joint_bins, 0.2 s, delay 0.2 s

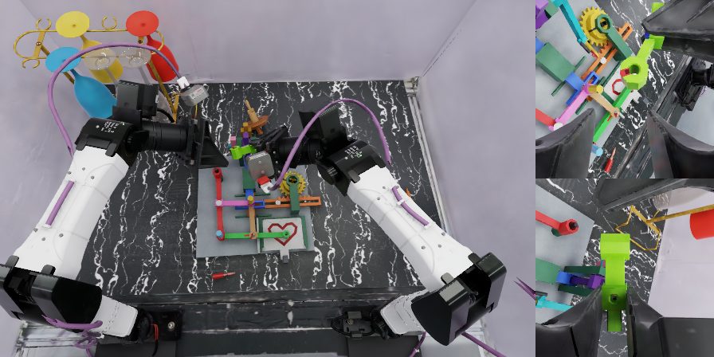R joints 29 98 87 -26 -44 -79, 374 12 262, 16 88 -45, 67 24 70, 20. L joints -13 101 96 -50 49 -1, 356 91 255, 19 -82 -53, -56 -54 63, 47. Camera 73 -3 839, 37 -2 -93, -2 -100 1

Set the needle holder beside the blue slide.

128 129 126 128 127 120 0 127 133 135 122 129 130 134
